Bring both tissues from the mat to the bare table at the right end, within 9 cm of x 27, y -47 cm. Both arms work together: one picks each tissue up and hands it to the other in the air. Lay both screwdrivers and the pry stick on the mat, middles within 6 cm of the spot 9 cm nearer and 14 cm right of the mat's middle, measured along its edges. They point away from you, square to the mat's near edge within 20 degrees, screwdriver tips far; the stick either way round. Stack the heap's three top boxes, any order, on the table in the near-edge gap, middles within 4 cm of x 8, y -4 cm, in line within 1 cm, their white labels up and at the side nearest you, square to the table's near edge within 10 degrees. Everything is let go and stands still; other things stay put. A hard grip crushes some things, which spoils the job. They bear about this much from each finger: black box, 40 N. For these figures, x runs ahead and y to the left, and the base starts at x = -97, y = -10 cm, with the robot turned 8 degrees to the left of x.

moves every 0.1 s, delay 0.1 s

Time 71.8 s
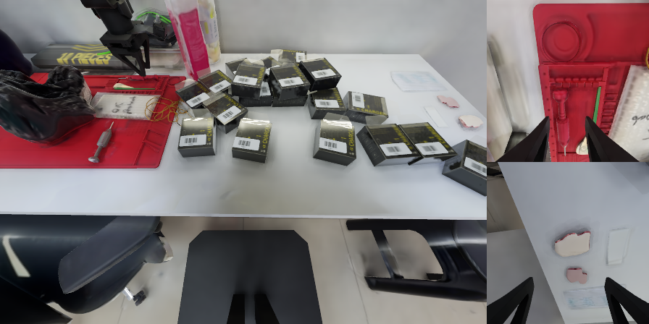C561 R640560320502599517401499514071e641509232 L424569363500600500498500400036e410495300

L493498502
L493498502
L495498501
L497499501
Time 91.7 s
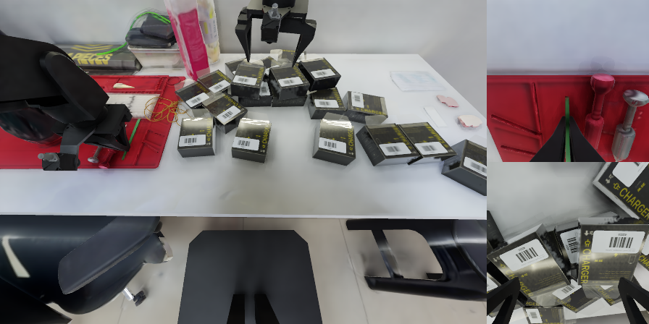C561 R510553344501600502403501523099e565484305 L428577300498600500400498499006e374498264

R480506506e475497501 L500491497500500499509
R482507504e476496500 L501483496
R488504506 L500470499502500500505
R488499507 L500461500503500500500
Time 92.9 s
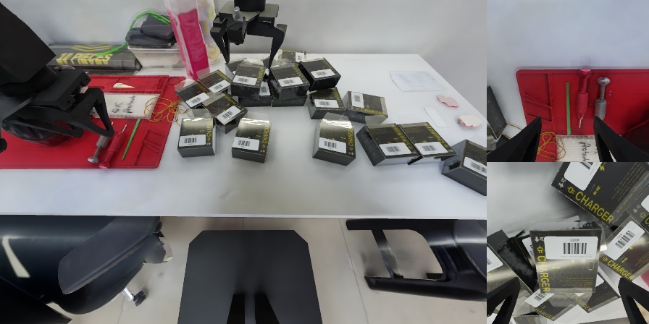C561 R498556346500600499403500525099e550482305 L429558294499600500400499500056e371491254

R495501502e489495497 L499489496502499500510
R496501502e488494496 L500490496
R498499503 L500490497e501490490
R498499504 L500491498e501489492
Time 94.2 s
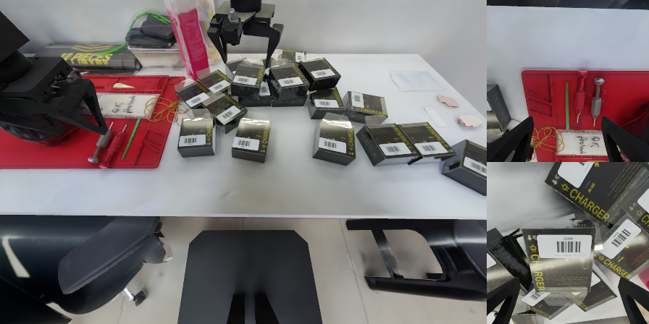C561 R497556347501600500403501525099e547480305 L428553292499600501400499499069e372487251

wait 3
R501503499
R503505498499501500500
R504506496
R505507495
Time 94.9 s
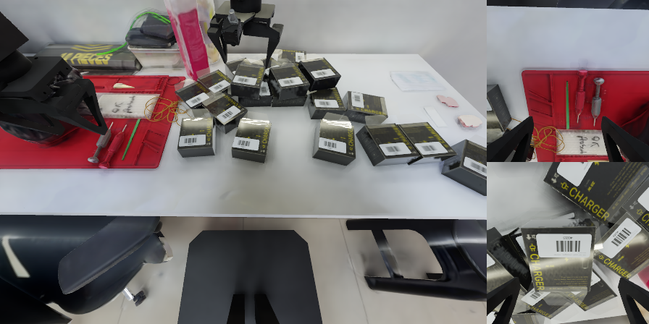C561 R497556347501600501403501525099e547481305 L428553292499600501400499499069e372487250

R505509494
R506507494e505498499
R505505495e503496498
R508501500
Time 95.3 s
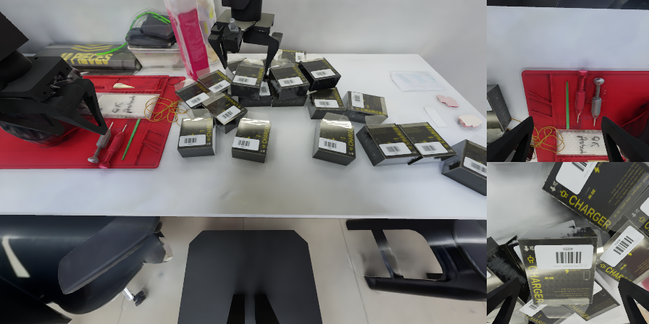C561 R497559346500600498403500526099e548481305 L428553292499600501400499499069e372487250

R504497500
R504499499
R504499499
R503499500
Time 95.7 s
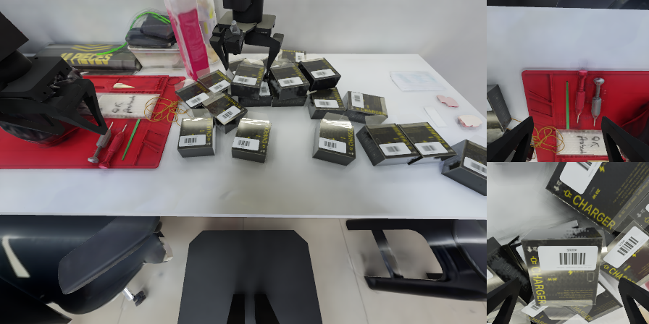C561 R498559345500600499403501525099e548481305 L428553292499600501400499499069e372487250

R503499501
hold
hold
hold
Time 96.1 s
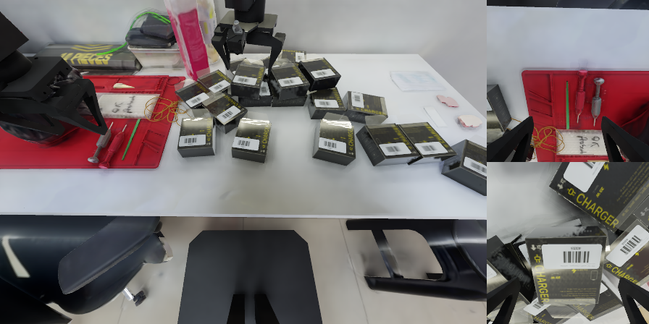C561 R498559346500600499403501526099e549481305 L428553292499600501400499499069e372487250

hold
R500503500499500500494
R501505501499500501494
R502508501500500500495
R503507501
R501510498
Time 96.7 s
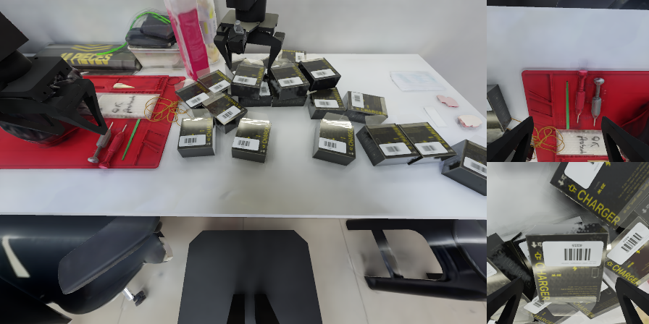C561 R499559346500600500403500526093e549481305 L428553292499600501400499499069e372487250

R500513498
R500513497e497503501
R500512498e497502501
R501510499
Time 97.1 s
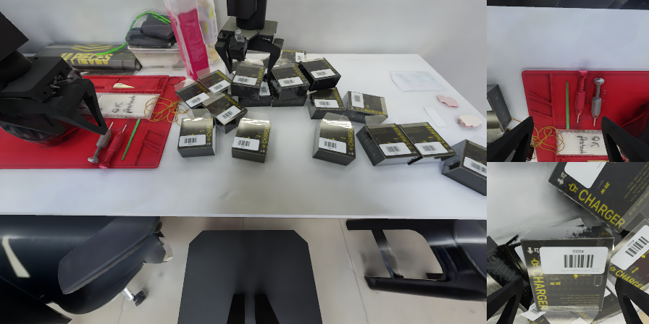C561 R499563346500600499403501526093e549482306 L428553292499600501400499499069e372487250

R498508500
R498509499
R498512498
R497513497
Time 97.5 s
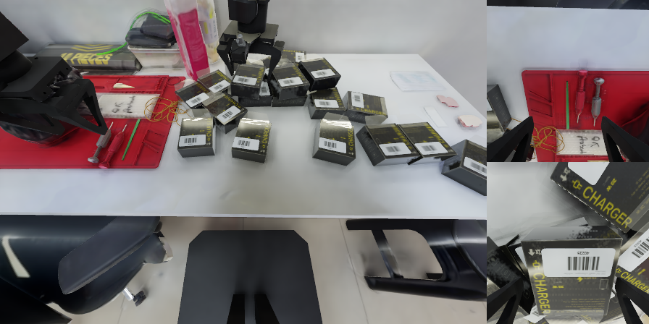C561 R500564347501600500403501526093e549482306 L428553292499600501400499499069e372487250

R497510497
R497506497
R497504498499500501494
R497504498499500501494
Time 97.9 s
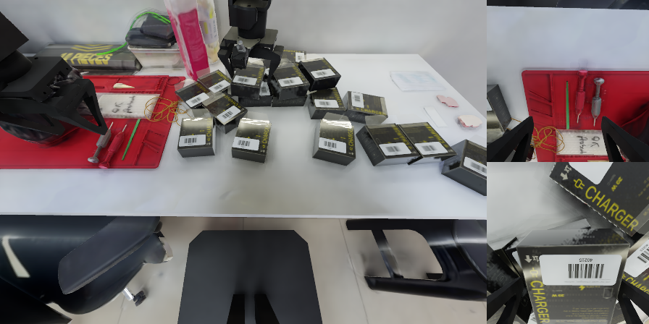C561 R500566347501600500403501526091e549484306 L428553292499600501400499499069e372487250

R497504497498500501489
R498504498498500501489
R498503499499500500489
R499502499500500500492
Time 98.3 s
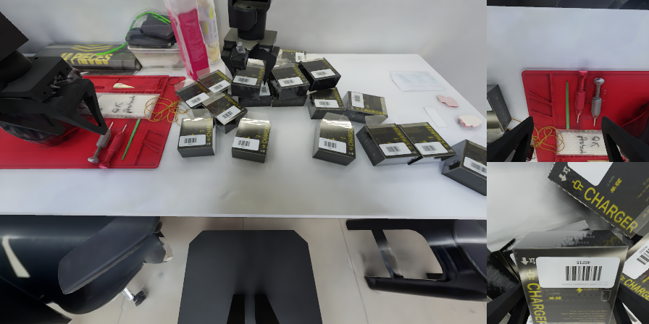C561 R500566346501600500403501525075e549484306 L428553292499600501400499499069e372487250

R499501500500500500495
R499501499499500500495
R499501499499500500495
R500501500500500500505
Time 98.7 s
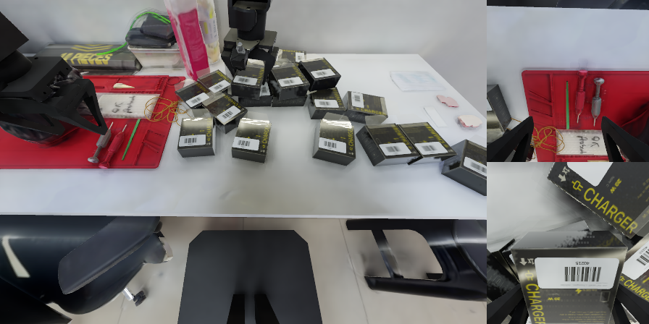C561 R499566346500600500403501525074e549484306 L428553292499600501400499499069e372487250

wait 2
R500491500
R500480500
R503463497
R505449495503499499500
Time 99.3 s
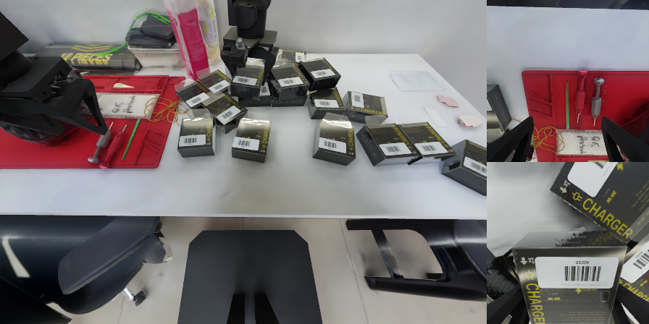C561 R499564345500600496403501526074e550483306 L428553292499600501400499499069e372487250

R511463484504496500500
R519486474503495499500
R521500463498495500500e534490492
R517502463500494500500e527489490
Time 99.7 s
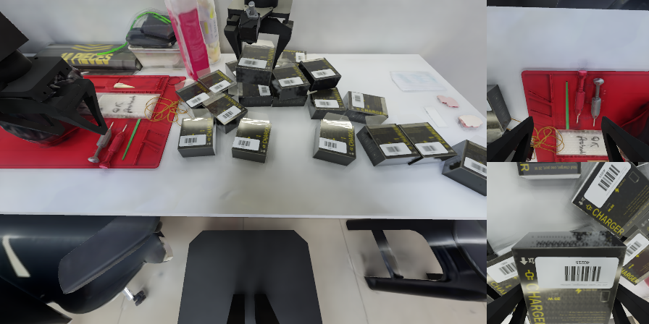C561 R504553338500600499403500523074e556474301 L428553292499600501400499499069e372487250

R517499465502493499500
R520497468501494500500
R518500467500494500500
R518502466501494500500e520487487
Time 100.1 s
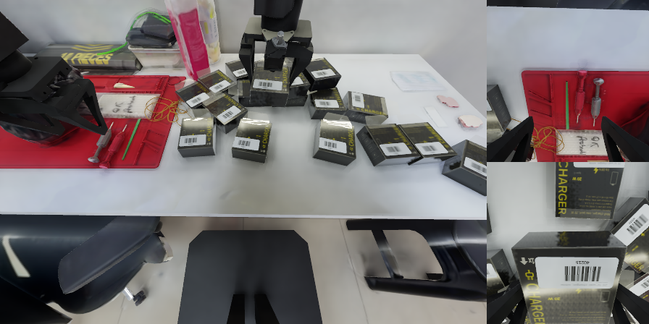C561 R510556325501600498401501516074e566472299 L428553292499600501400499499069e372487250

R517504466501493500500e516484485
R523504469503494498500
R522508468501495499500
R518508471500495499500
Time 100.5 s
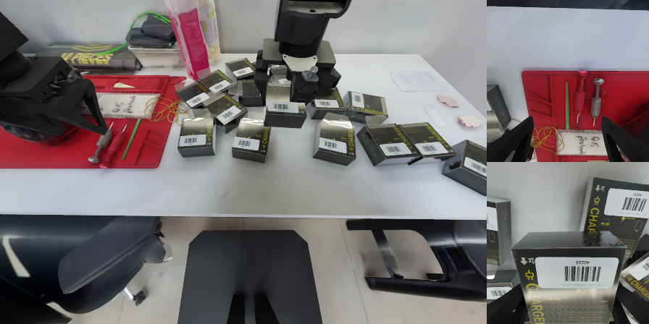C561 R516558312500600499400500509074e573470295 L428553292499600501400499499069e372487250

R514508477500496499500
R512509482501497499500e507497495
R510513487
R508515493
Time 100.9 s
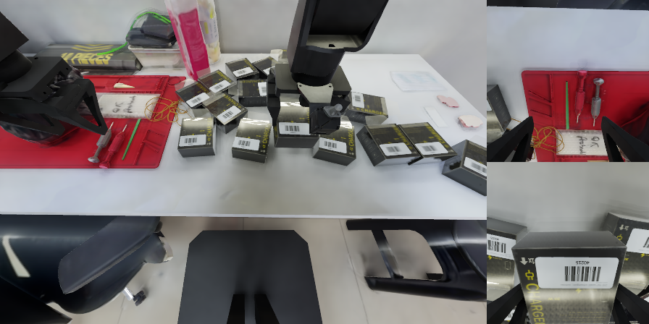C561 R521563304501600499400501504074e576470295 L428553292499600501400499499069e372487250

R504509497
R503510497
R502510499e505512506
R503512498e505514507
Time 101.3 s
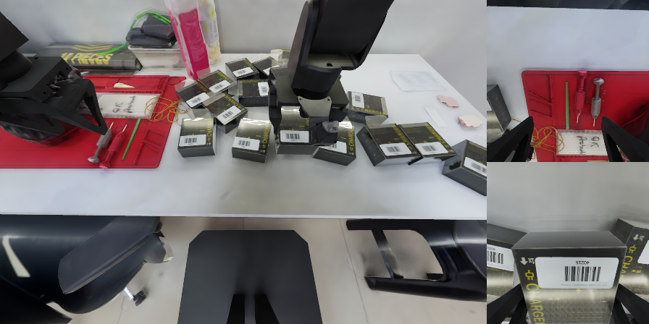C561 R522568304502600501400502504074e576473296 L428553292499600501400499499069e372487250

R500507497
R500502500
R501503501
R501504500
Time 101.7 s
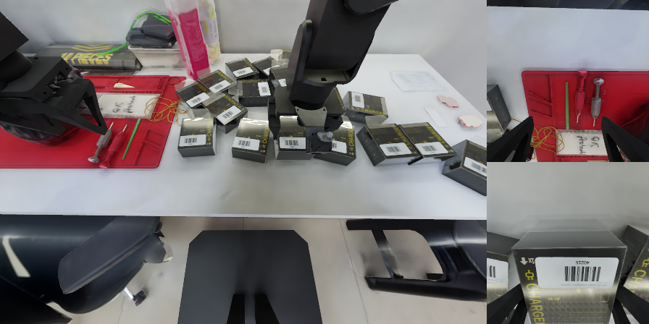C561 R522571303502600499400502504074e577477299 L428553292499600501400499499069e372487250

R501506500
R502507500e505509504
R502504500e505507502
hold
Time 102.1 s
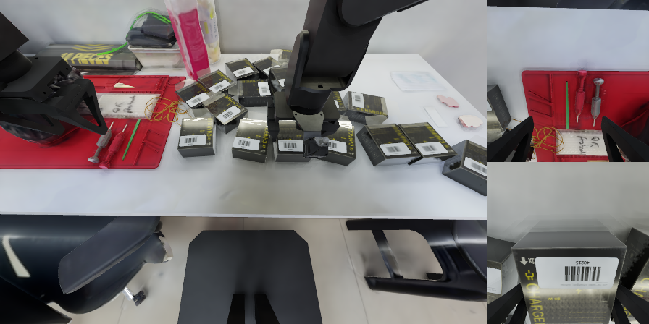C561 R522574303502600499400502504074e577479300 L428553292499600501400499499069e372487250

R500497503
R500496503
R500496502
R501497502
R500498501
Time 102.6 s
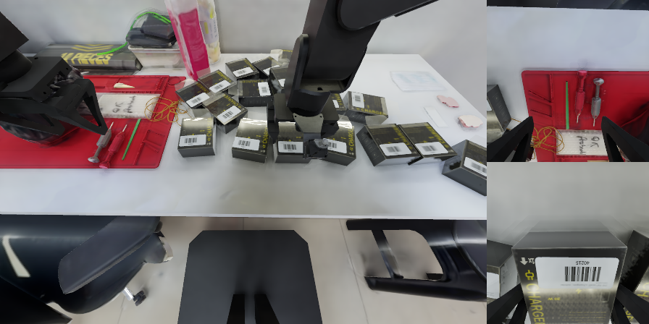C561 R522574303501600499400501504074e577480300 L428553292499600501400499499069e372487250

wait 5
R500502500
R500504500
R501504499
R501504498
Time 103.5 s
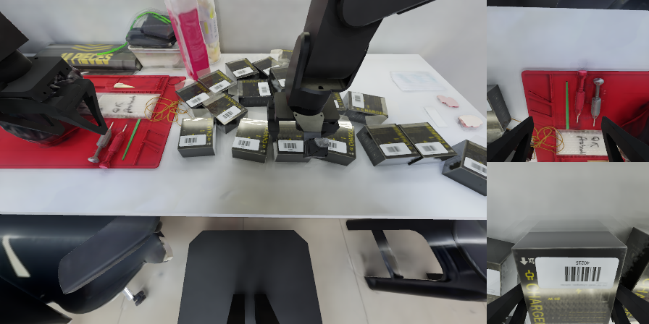C561 R522574303501600500400501504074e577480300 L428553292499600501400499499069e372487250

R501503498499500500514
R501503499499500500509
R501503499499500500505
R501503499
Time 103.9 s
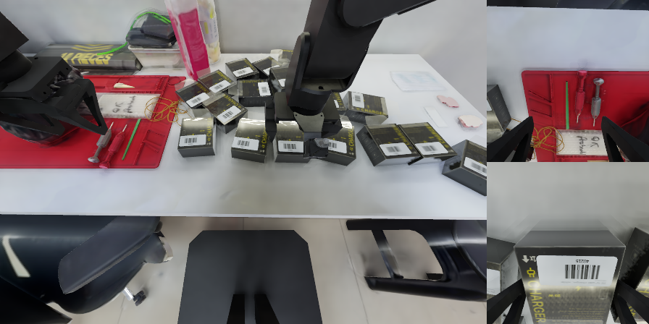C561 R522574303501600500400501504083e578479300 L428553292499600501400499499069e372487250

R501491499
R501479499
R501461512505497501500
R502450524510495501500
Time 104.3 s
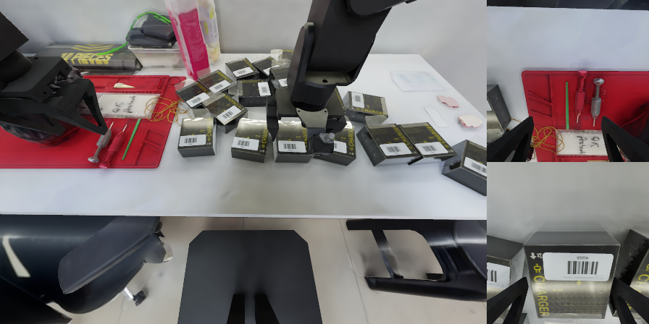C561 R523569303501600498400501503083e579477298 L428553292499600501400499499069e372487250

R503460530512494502508
R503475533512493502508
R505484528509494502505e506486487
R507493529509494501510e504490490
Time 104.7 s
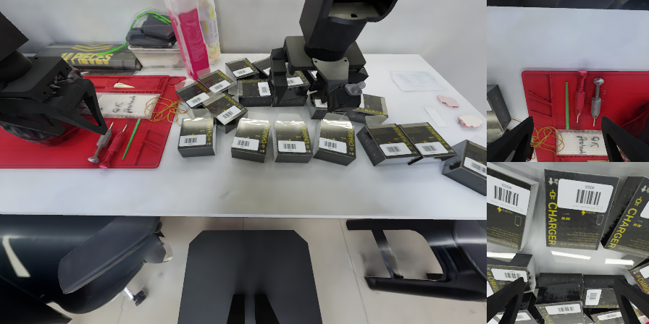C561 R523556315498599514400499492090e584471292 L428553292499600501400499499069e372487250

R511497531509496499510
R509503525506498500506
R508504523505499500500
R506502518503500500500
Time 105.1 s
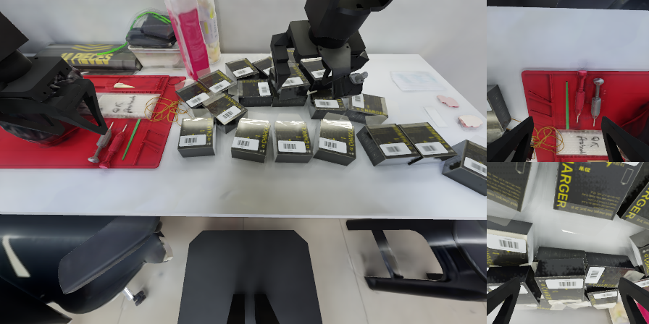C561 R525554325495596526401499483099e585469290 L428553292499600501400499499069e372487250

R506503516503500500500e506510504
R505503515e507511505
R503504511501501502500
R502500513503500501500
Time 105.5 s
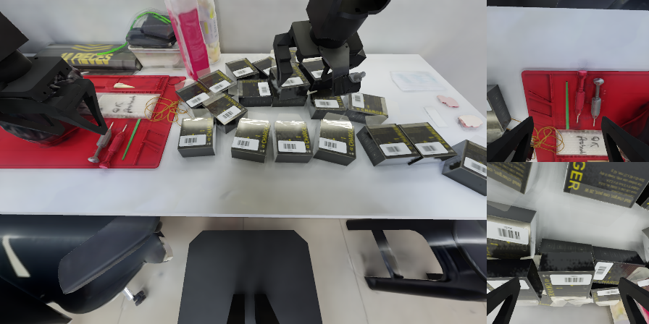C561 R527556330494595529402500480099e587471291 L428553292499600501400499499069e372487250

R502500512503500501500
R504501513
R505502512502501500500
R505502510e505510504
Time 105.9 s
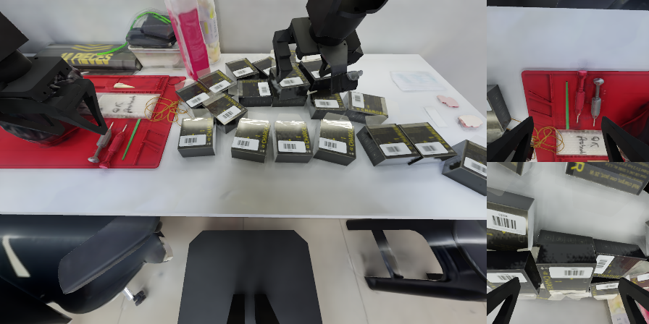C561 R526555333492594533402500478099e588472291 L428553292499600501400499499069e372487250

R504503506e505509504
R500503503
R500499503
R500498504
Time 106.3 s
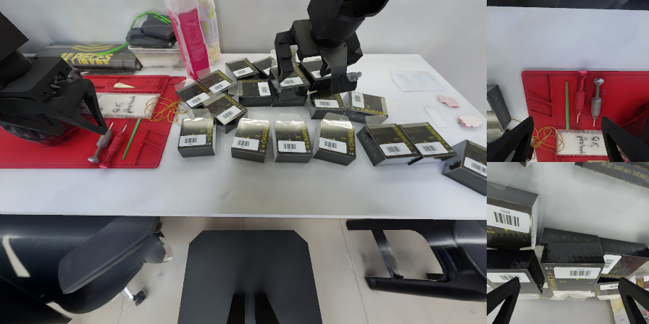C561 R527556334493594534402500478099e589474292 L428553292499600501400499499069e372487250

R500498504
R500498503
R500499502
hold
hold
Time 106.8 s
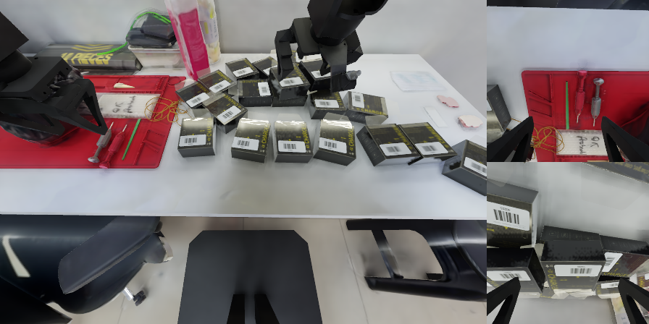C561 R528556335493594534402500479099e589474292 L428553292499600501400499499069e372487250

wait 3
R498503501
R497505502499501499500
R496508502
R493509501
R494509500499500499500
R496506499
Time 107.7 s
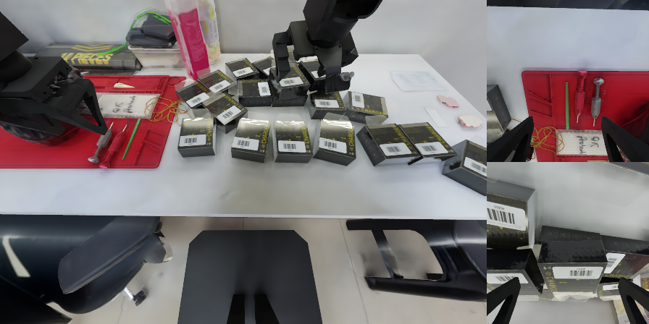C561 R527557336494594534402501481099e588475293 L428553292499600501400499499069e372487250

R496504499e499507504
R497502498e501506503
R497503499
R499502499
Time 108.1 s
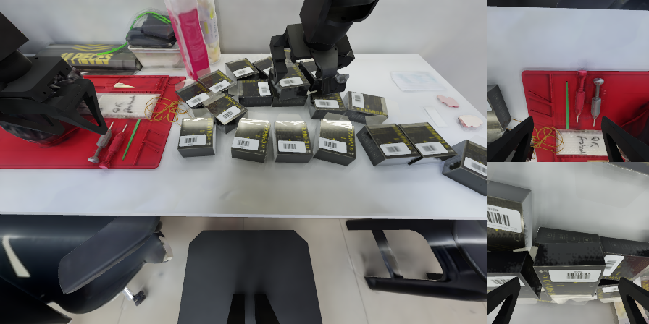C561 R526558336494594533402501481099e587477294 L428553292499600501400499499069e372487250

R499502499
R499502499
R499501499
hold
hold
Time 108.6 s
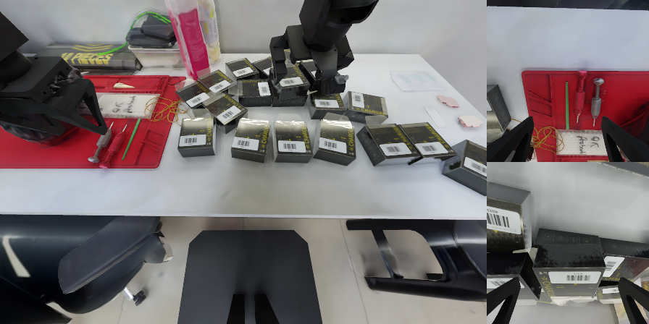C561 R526559336494594533402501481099e587477295 L428553292499600501400499499069e372487250

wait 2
R499504500500500501494
R499506500500499501494
R500507500499499501493
R501507500
R502508500
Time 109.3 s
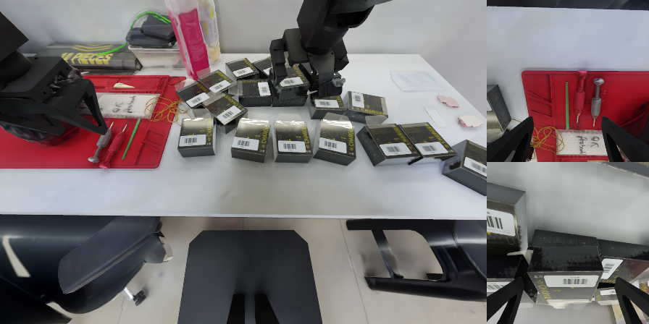C561 R525560336493594533402500480091e587479295 L428553292499600501400499499069e372487250

R502508499
R503507500
R503507501
R503507500
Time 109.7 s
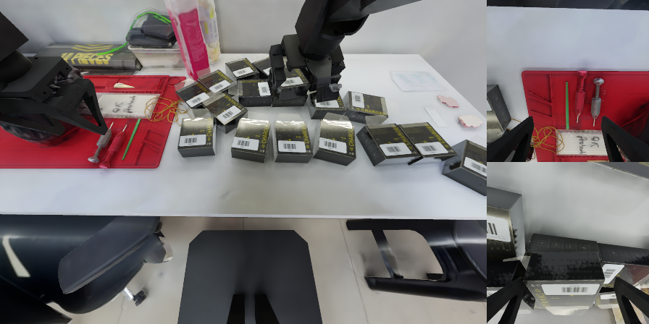C561 R525562336492594533402499480090e587480296 L428553292499600501400499499069e372487250

R503507500
R503508500
R503508500
R503507501
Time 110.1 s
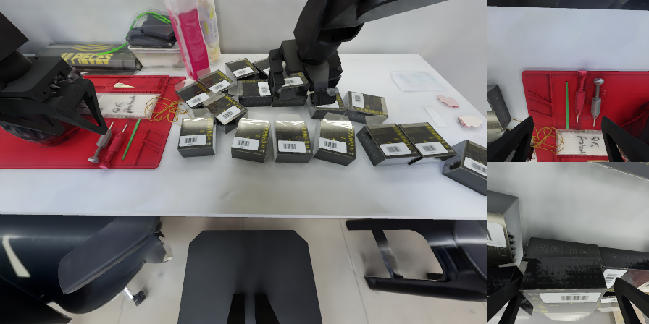C561 R525564336492594533402499480090e587482297 L428553292499600501400499499069e372487250

R503507504
R503506503e501507503
R503504502e501506503
R502501501500501500494
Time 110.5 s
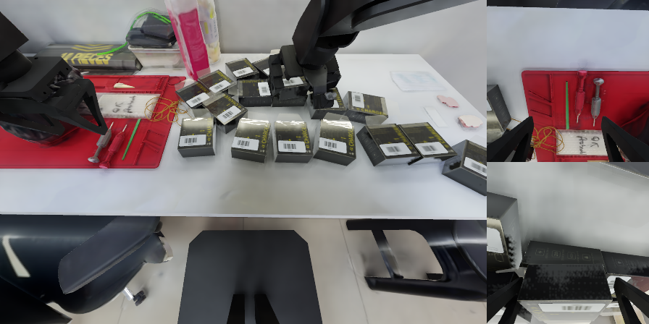C561 R525567337493594533402500479090e587483298 L428553292499600501400499499069e372487250

R501498503501501500494
R501498502500501500489
R501498502500501500489
R501498502501501500489
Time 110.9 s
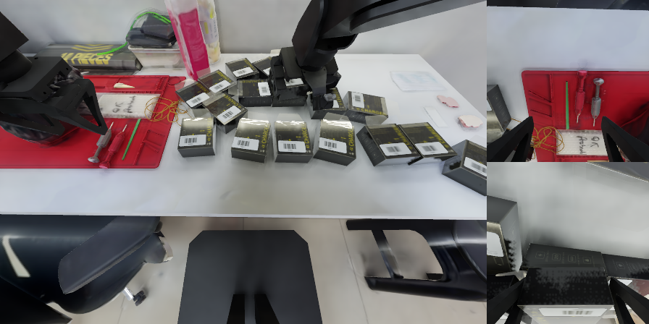C561 R525567337493594533402500479077e587484298 L428553292499600501400499499069e372487250

R501499502500500500495
R500499501500500500495
R501500501500501500495
R501500500500500500505
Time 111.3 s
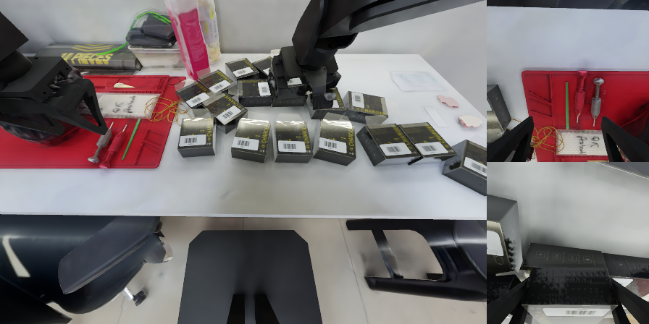C561 R525567337493594532402500480074e587483298 L428553292499600501400499499069e372487250

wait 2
R501490500
R500479500
R499462497501501500500
R499454491
R496469478502503501500
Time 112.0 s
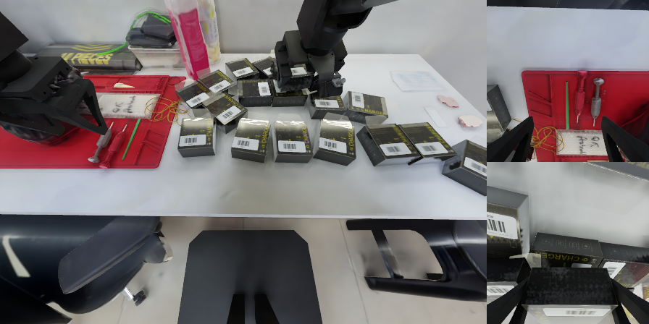C561 R526556336494595532402500482074e588479295 L428553292499600501400499499069e372487250

R495490466502504501500
R492506456499501500500
R494510455497501500500
R491507458499501501500e503530515
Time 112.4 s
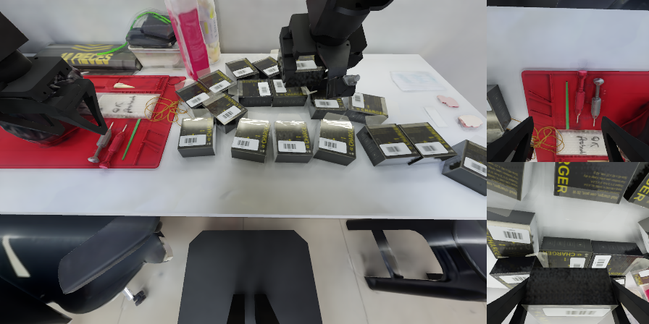C561 R526552325499594534400502492074e589478294 L428553292499600501400499499069e372487250

R491507459499501502500e495511508
R489505465501501501500
R495505468502503499500
R502505470503503496500
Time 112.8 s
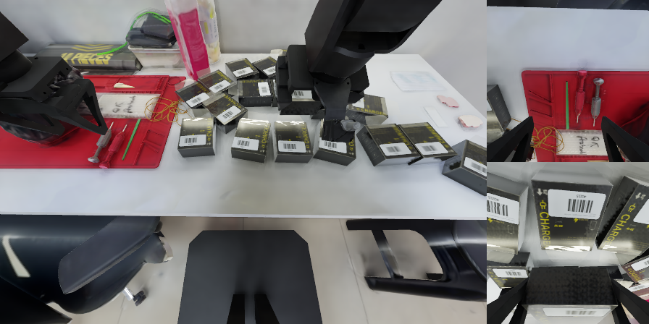C561 R522555309496594533400497498074e587480296 L428553292499600501400499499069e372487250

R504510465500502496500e472465487
R504511469499501496500e475475491
R504507475500500496500
R503510481
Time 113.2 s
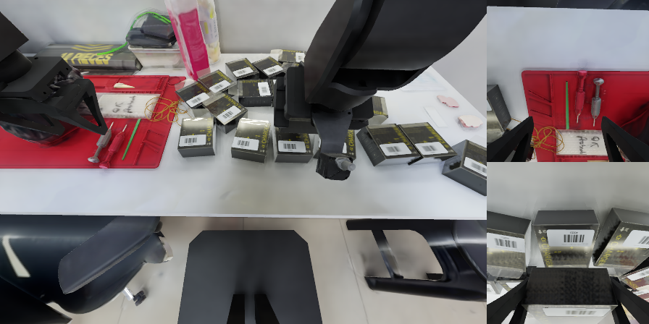C561 R521557299500594534400498504074e577467291 L428553292499600501400499499069e372487250

R503512486500498497500
R504512488
R504509489
R503509491
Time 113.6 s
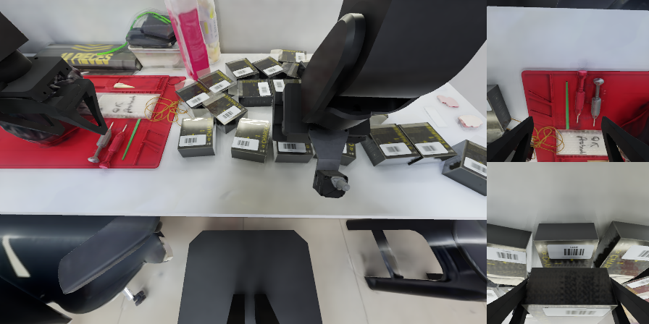C561 R521560296501593536400500504074e573466292 L428553292499600501400499499069e372487250

R503511493
R503513492e499513511
R503512493e501514511
R502512492497499500500
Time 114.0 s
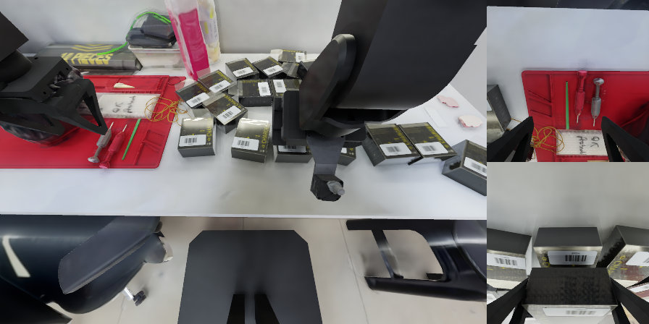C561 R522563296502593536400500505074e573467294 L428553292499600501400499499069e372487250

R501506494
R502503494
R502502494
R502502494
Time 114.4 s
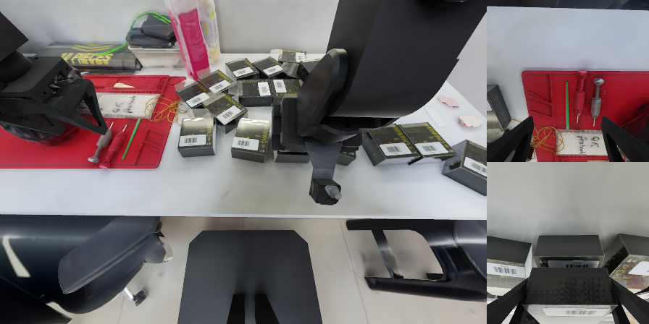C561 R522565295502594535400501505074e573470295 L428553292499600501400499499069e372487250

R502502495
R502502495
R501502496
R500502497
hold
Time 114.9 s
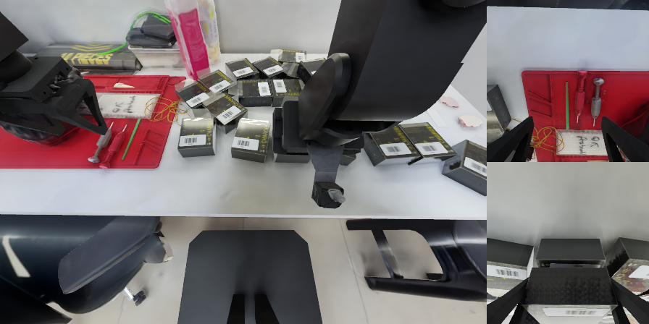C561 R522565294502594534400501504074e573470296 L428553292499600501400499499069e372487250

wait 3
R500502500
R500504500
R501503500
hold
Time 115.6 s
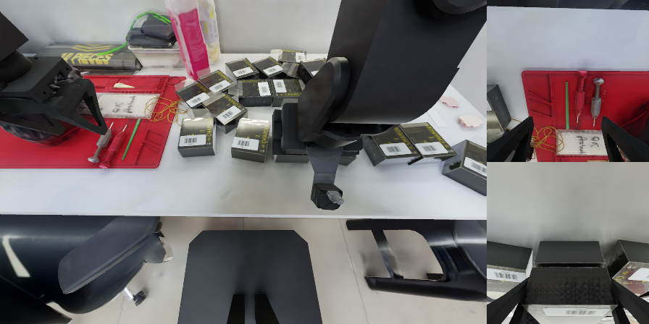C561 R522566293502594534400500504074e573471296 L428553292499600501400499499069e372487250

R501501501500500499515
R500500501500500499515
R500490501500501500510
R500479501e508488489
